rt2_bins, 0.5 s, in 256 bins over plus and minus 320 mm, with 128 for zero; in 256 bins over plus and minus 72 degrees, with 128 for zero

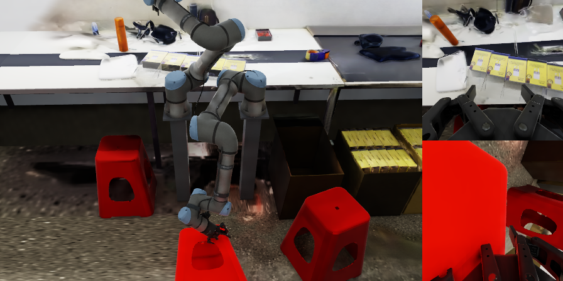R -549 -39 260, -1 -72 -70, 31 -67 68, 40. L 372 273 1163, 49 1 -87, -3 -100 -3, 87. Camera -1694 81 1896, 77 -3 -63, -3 -100 0

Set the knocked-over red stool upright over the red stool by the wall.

0 128 128 129 128 128 128 254 128 128 128 128 128 128 1
